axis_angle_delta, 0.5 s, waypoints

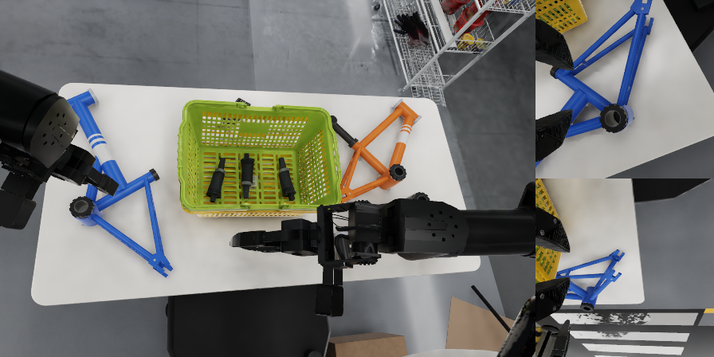R 257 123 211, 8 71 -70, 5 70 71, 35. L 396 411 166, 2 -14 -99, 41 91 -12, 51. Camera 150 212 894, 33 -21 -92, -7 -98 20

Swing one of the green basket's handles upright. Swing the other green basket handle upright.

right position: 7.5 -13.4 6.8; rotation: -1.00 -0.04 -0.03 7.8; gripper: 3.2
left position: 3.2 -7.6 5.1; rotation: -0.70 -0.05 0.72 18.2; gripper: 3.0
